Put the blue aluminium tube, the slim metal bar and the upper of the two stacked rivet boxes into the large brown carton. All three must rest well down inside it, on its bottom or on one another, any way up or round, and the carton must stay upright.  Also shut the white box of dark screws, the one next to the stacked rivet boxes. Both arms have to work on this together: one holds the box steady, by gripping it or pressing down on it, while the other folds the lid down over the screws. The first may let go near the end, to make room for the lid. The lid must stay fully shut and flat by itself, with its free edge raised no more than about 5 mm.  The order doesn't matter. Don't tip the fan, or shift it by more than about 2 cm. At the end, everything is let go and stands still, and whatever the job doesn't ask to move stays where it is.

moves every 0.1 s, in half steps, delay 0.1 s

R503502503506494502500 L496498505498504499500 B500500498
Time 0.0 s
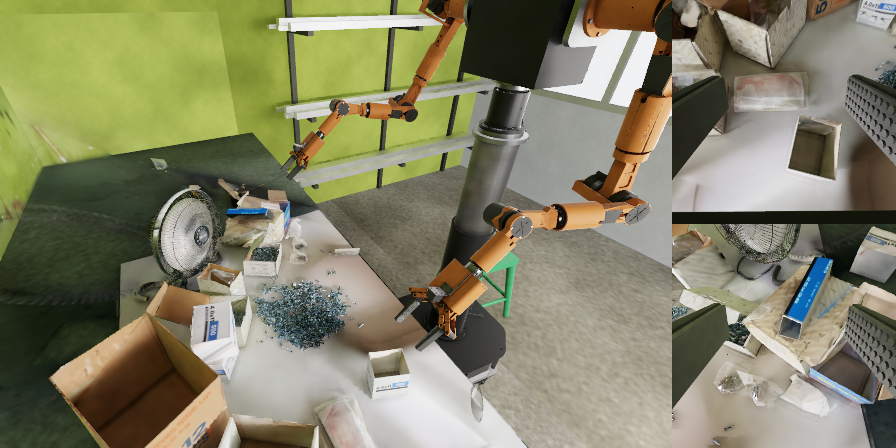C535 R449642533433568469460502592072e573598593 L537654361433568470461502592073e666600410 E500552

R501494503511490505500 L490494509499508497500
R506494507517482505500 L483494515497512497500
R508496508523476507500 L480492517495514496500
R508498512525476508500 L478492521496516494500
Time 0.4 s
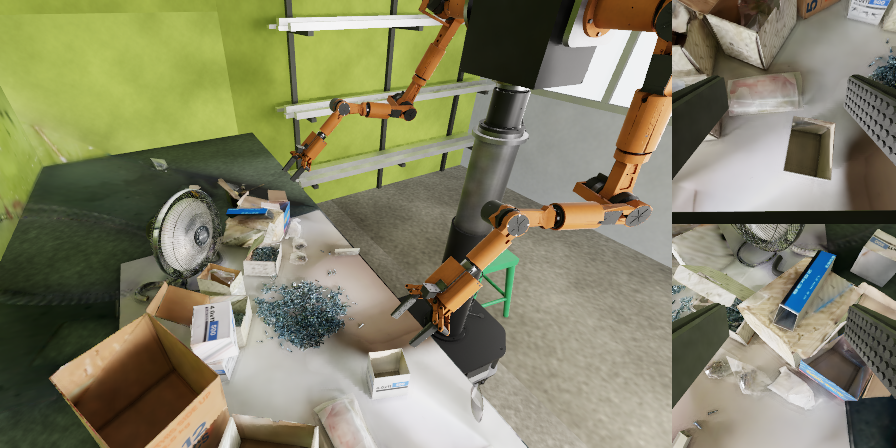C535 R451644535435570470450491586072e573597597 L534653364433569474467504594073e665599407 E500552

R509498510525474508500 L476490520496516494500
R508496512525474508500 L476490520496516494500
R509496510525476508500 L478490521496516494500
R509496510527474509500 L478490521496516494500
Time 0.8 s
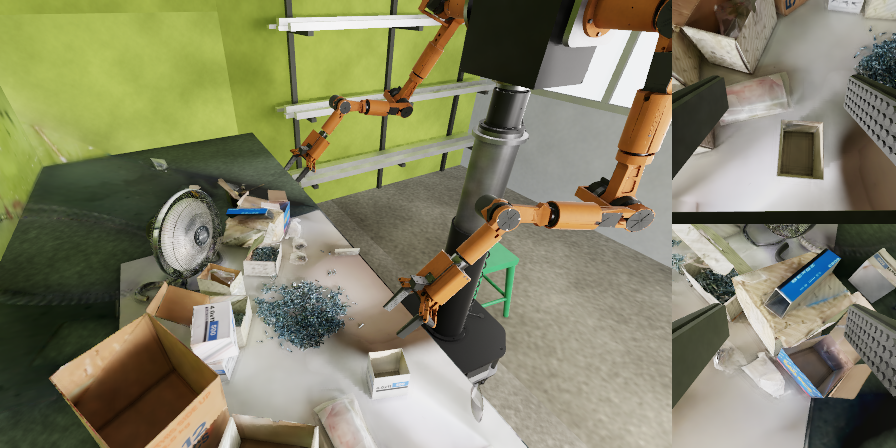C535 R454645538437573472436472571072e570596605 L529652369434572480479508597073e660598401 E500552

R509498510527474509500 L478492521498516495500
R509498510525476508500 L476492520498516495500
R510496508525474508500 L477492519496516494500
R509496510525474508500 L477490519495516496500
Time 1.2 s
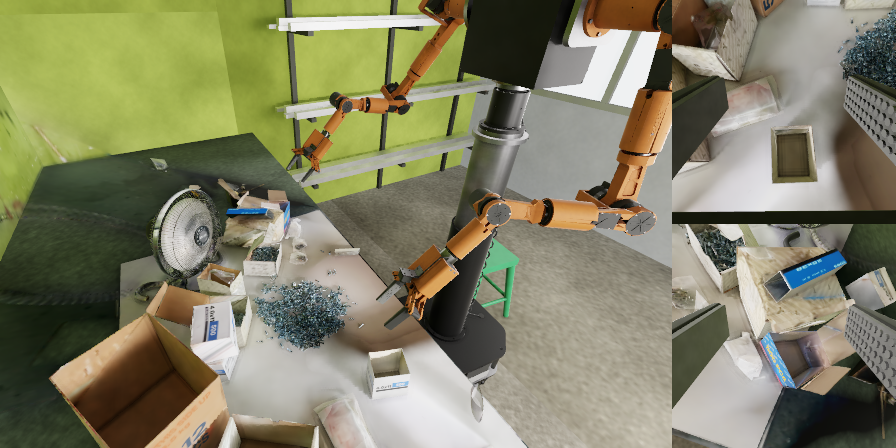C535 R458646540439575475425456550072e568594611 L525651374435575486491511599073e655596395 E500552

R509498510525474508500 L478492521495516496500
R510498508525474508500 L478492521496516494500
R508496508525476508500 L478492521496516494500
R508496508525476508500 L479492519498516495500
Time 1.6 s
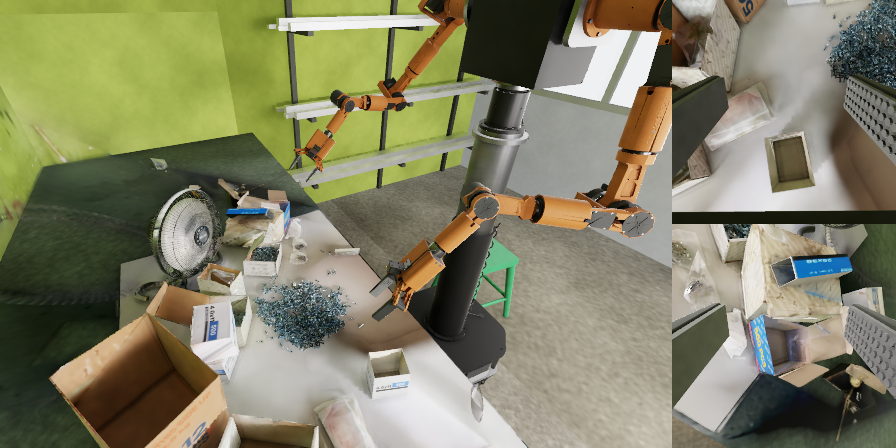C535 R461648543440577478420445525072e565592617 L520650378437577491504514599073e649594389 E500552

R508496508525474508500 L478492521498516495500
R510498508525474508500 L479492519496516494500
R510498508525474508500 L478492521496516494500
R510498507525474508500 L476492520496516494500
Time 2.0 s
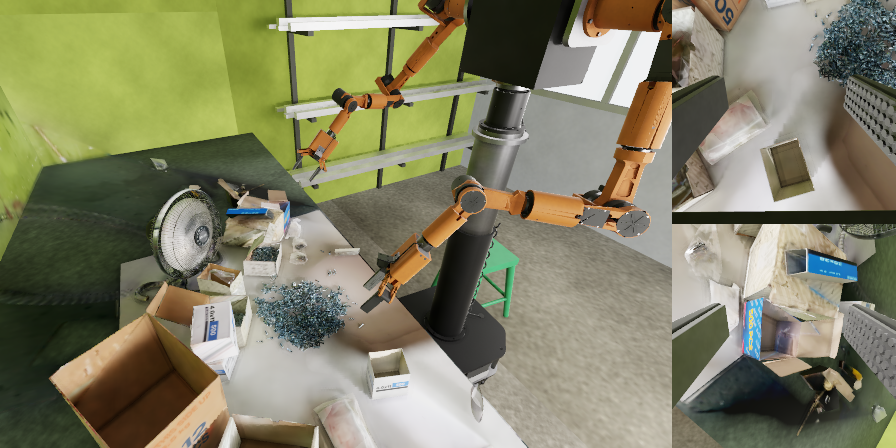C535 R464649546441578481421439498072e563590621 L515649383441580497516516597073e642591385 E500552

R508496506525474508500 L478492521496516494500
R508496506525474508500 L478490521498516495500
R508496508525474508500 L478492521498516495500
R510498507525474508500 L476492520496514494500
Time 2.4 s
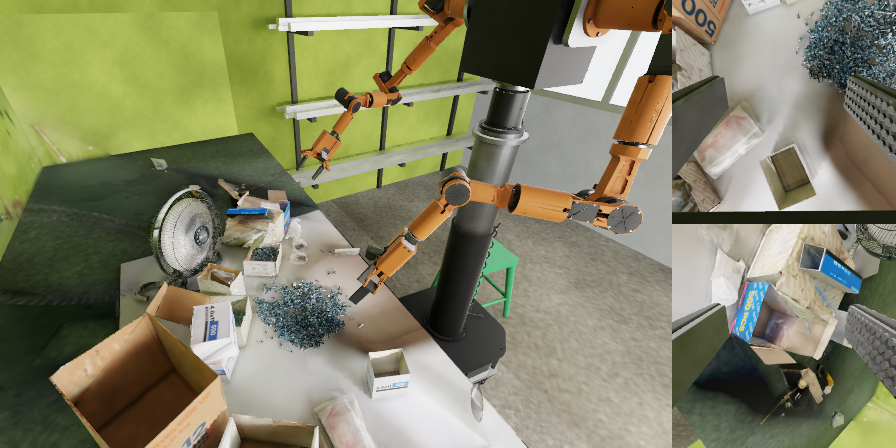C535 R467650548440579485427439470072e561588625 L510647388444583501529518594073e634587382 E500552

R510498507525474508500 L478494521496514494500
R510498507525474508500 L478492521498516495500
R508498506525474508500 L478492521498516495500
R508498506526474506500 L478492521496516494500
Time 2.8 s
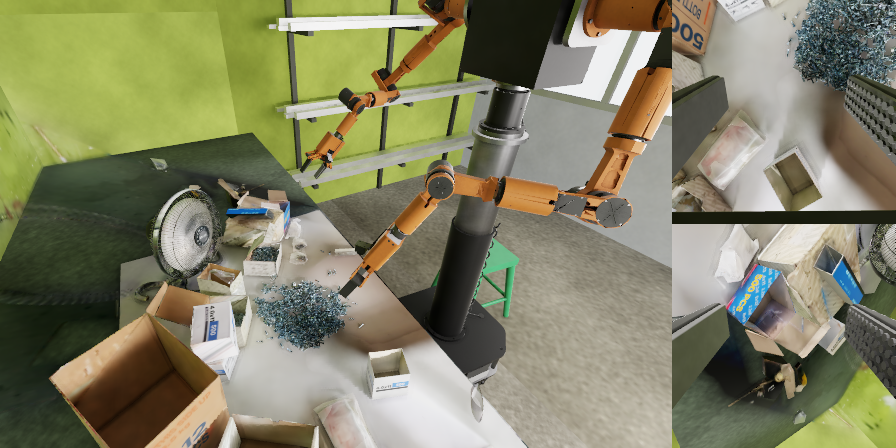C535 R470651551439578489438444445072e559586628 L506646392449586505540519590073e625582380 E500552

R510498507525474508500 L478492521496516494500
R510498507525474508500 L476492520498516495500
R508498506525474508500 L478494521498516495500
R509498504525474508500 L478492521496514494500
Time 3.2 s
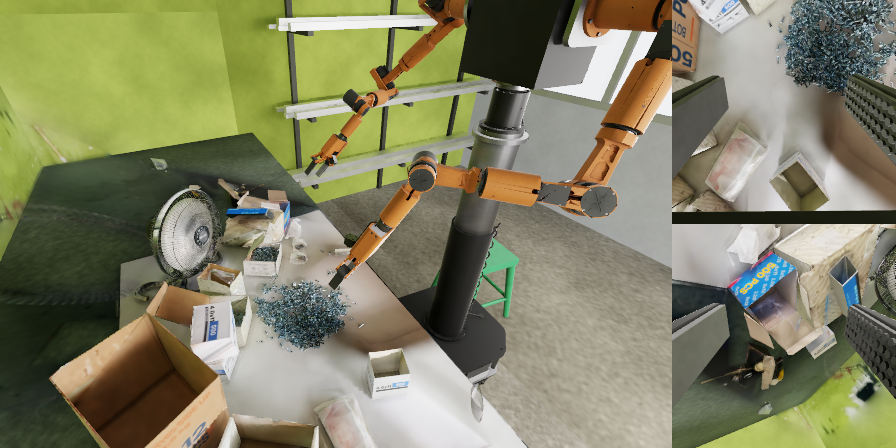C535 R473652554437577493454455424072e558584631 L501645396454588509552519584073e616577380 E500552

R511498505525474508500 L478492521496514494500
R509498504523474507495 L475492522498516495500
R508498506526474506495 L478494521498516495500
R510498507526474506500 L478492521496516494500
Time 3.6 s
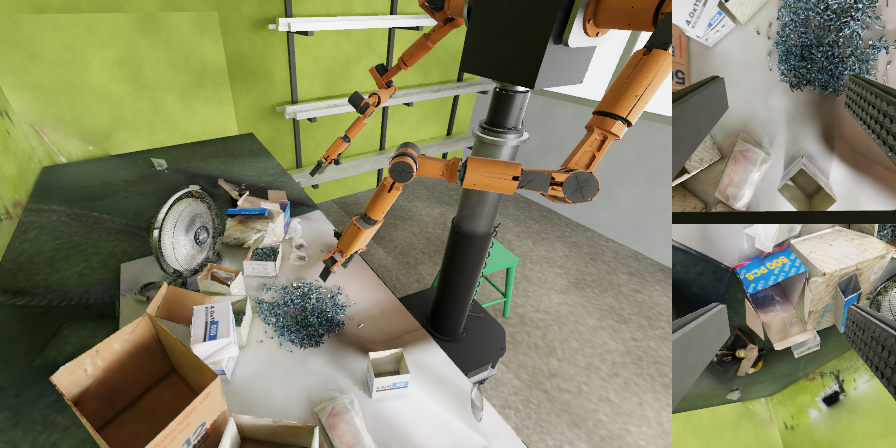C535 R476653557435576495472470409070e557583633 L497644401460591511562518576073e607571382 E500552

R511498505523474507500 L478492521496516494500
R511500505525474508500 L475492522498514495500
R510500502523476507500 L479494519498512495500
R505498498513484505500 L486494512499508497500
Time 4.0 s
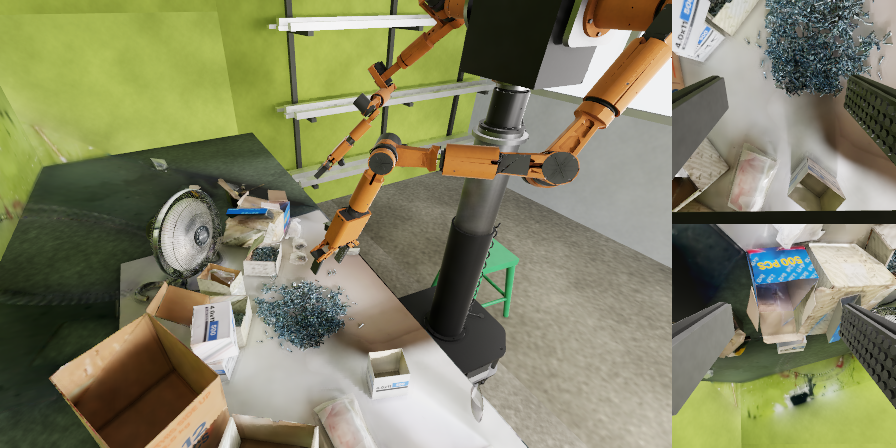C535 R479654560432573497492488401067e556581636 L492643406466593513571516568073e598564386 E500552

R503496499509488504500 L490496509498508499500
R503496497511486505500 L490498509499508497500
R503496497509488504500 L490498509499506497500
R502496496507490503500 L490496509498506499500
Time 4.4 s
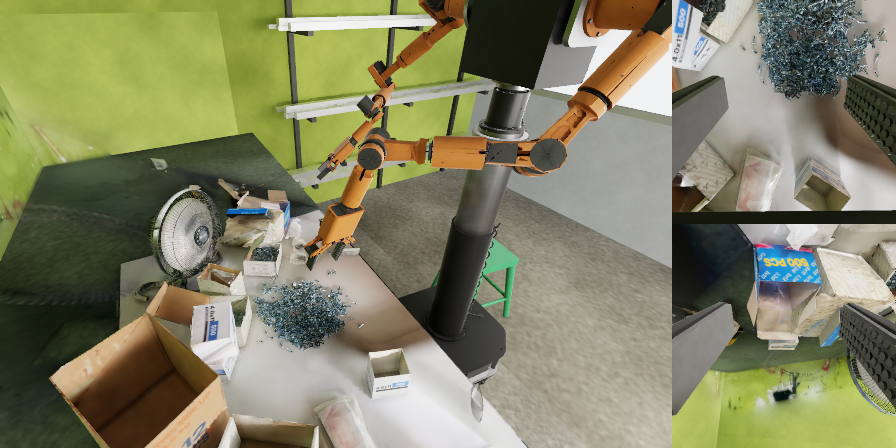C535 R480655561430572498501498400067e556580637 L490642408469594514576516563073e593559389 E500552

R500496496506492502500e513508499 L494498504
R502496494506492502500e516510498 L492500503501504498500
R504498495507492503500 L492500503499504497500
R502496496507490503500 L491496507498504499500
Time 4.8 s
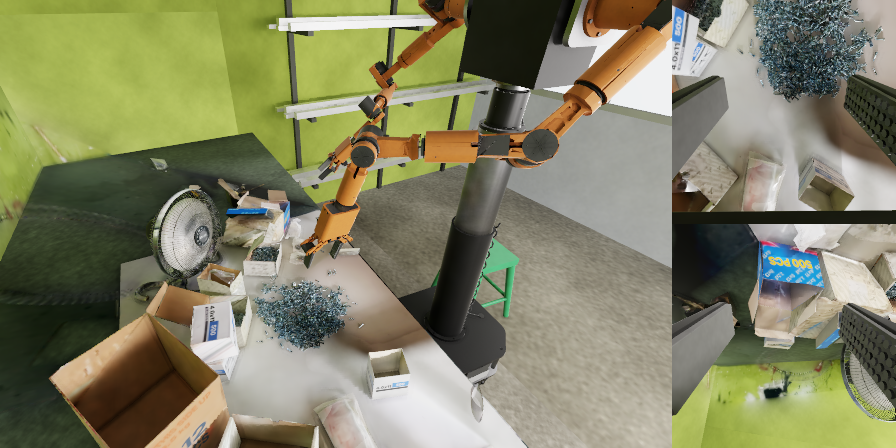C535 R481655562429571498507505400067e557581638 L489642409471595514578515560073e590556391 E500552

R500494494504494502500 L497500503
R499494493
R498494490e508506497
R495494491e509504499
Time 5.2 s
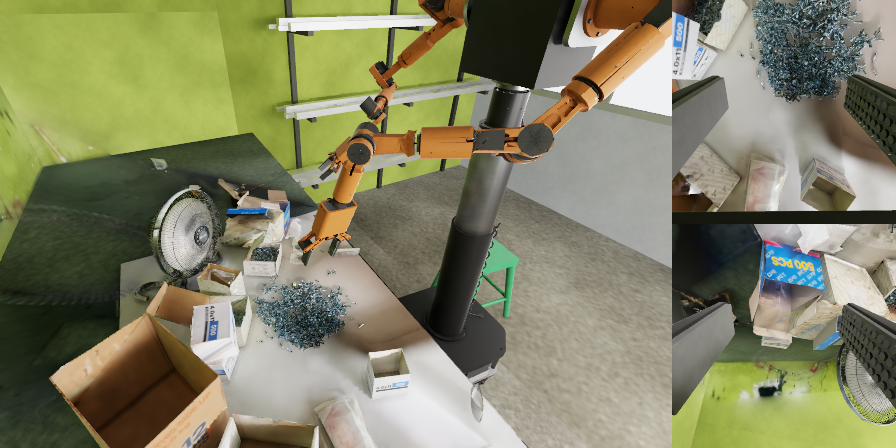C535 R481655562429570498510508401067e558581638 L488642410472595514579515559073e588555392 E500552

R497496492
R498496495
R499498497
hold
B505503499
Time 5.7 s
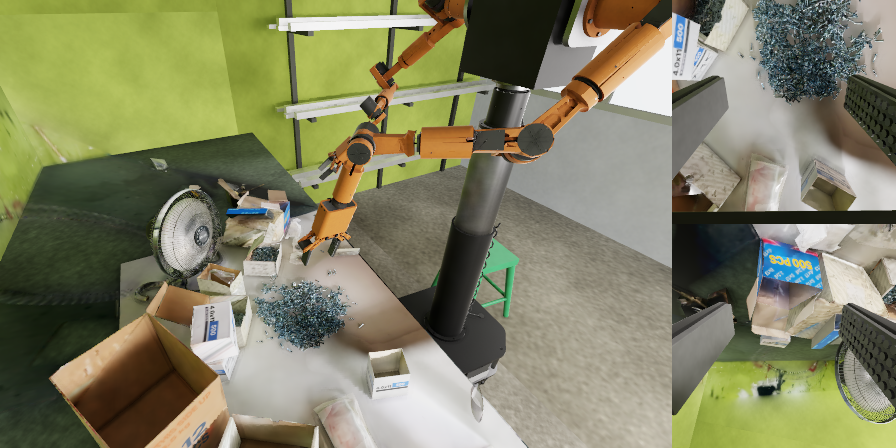C535 R481654562429570498511508401067e558581637 L487642411471595514579515559073e588555392 E500552

B509505497
B513507496
B516509495
B517510495
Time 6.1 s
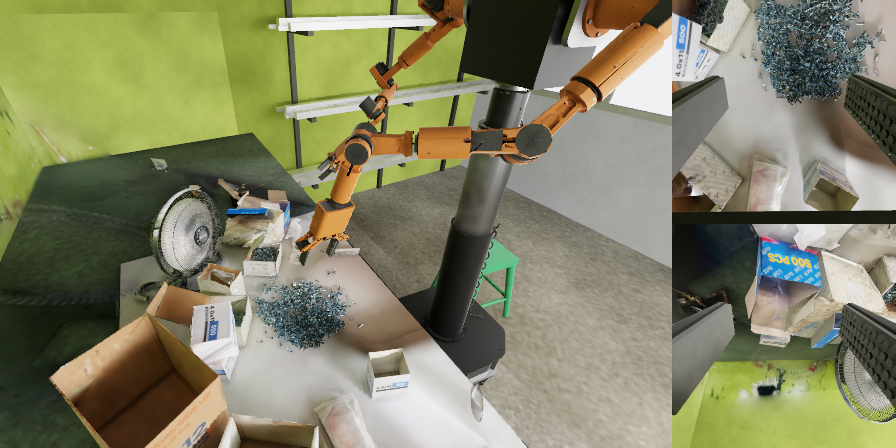C535 R480654561429570498510508401067e558581636 L486642410471595514580515559073e586555391 E500552

B518510495
B518510495
B518510495
B518510495
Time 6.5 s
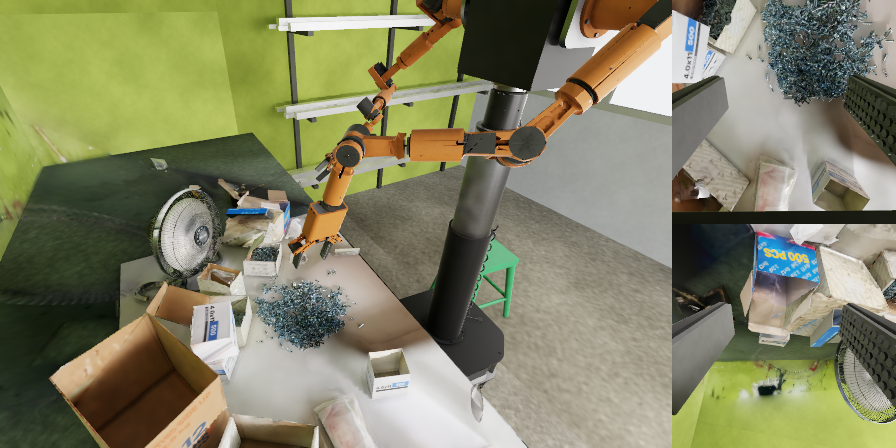C535 R478654559429570499509508401067e556581633 L482642408472595515580515558073e582555388 E500552

B517510495
B517510495
B517510495
B517510495
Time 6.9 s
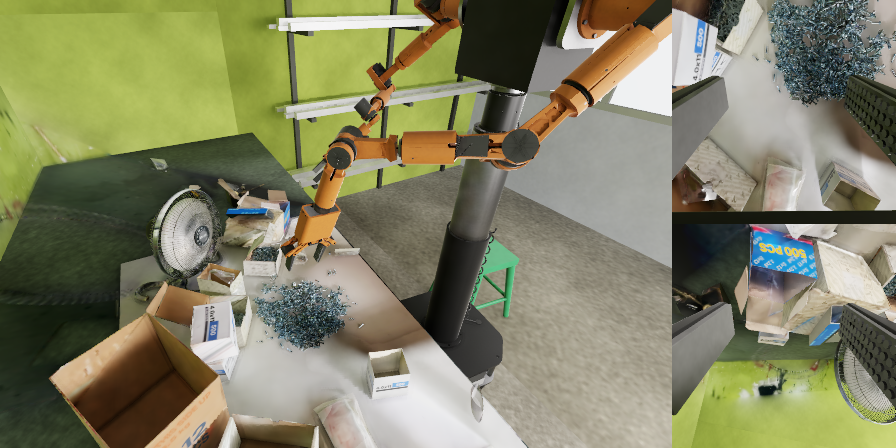C535 R475654556429570499509508401067e554581630 L478642405472595515581515557073e578555384 E500552

B518510495
B518510495
B518510495
B518510495
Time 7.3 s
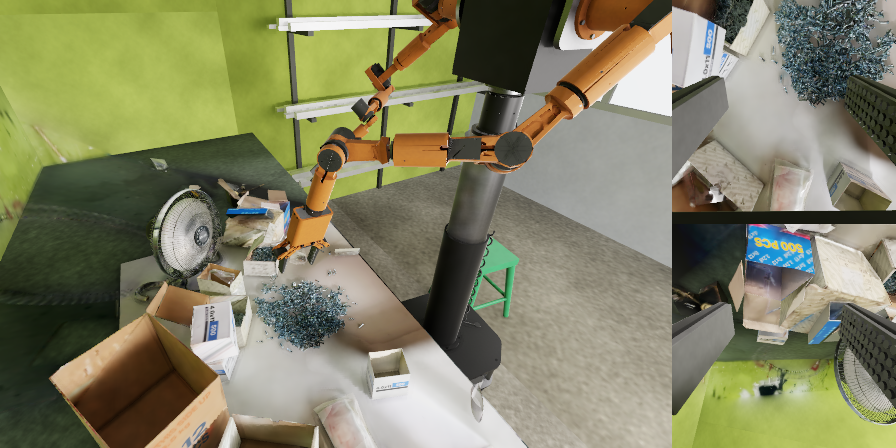C535 R473654554429570500508508401067e552581627 L474642403472595515581515556073e574555381 E500552

B517510495
B517510495
B517511496
B517511495
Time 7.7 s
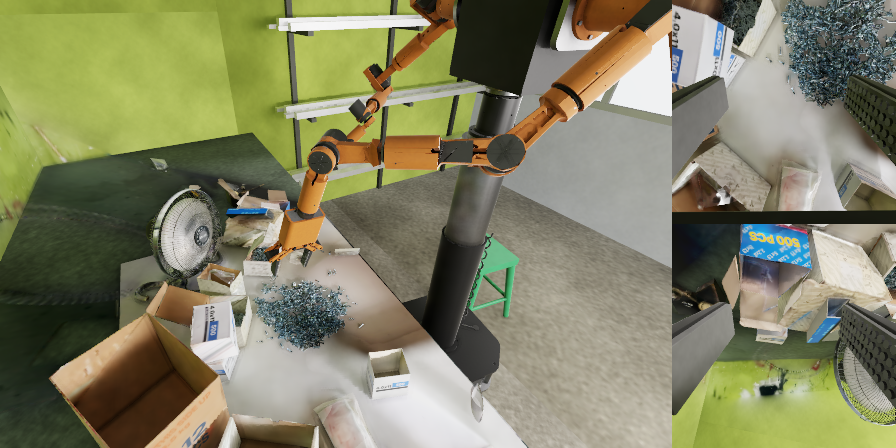C535 R470654552429570501507508401067e550581624 L470642401472595515582515555073e569555378 E500552

B518511495
B518510495
B518510495
B518510495
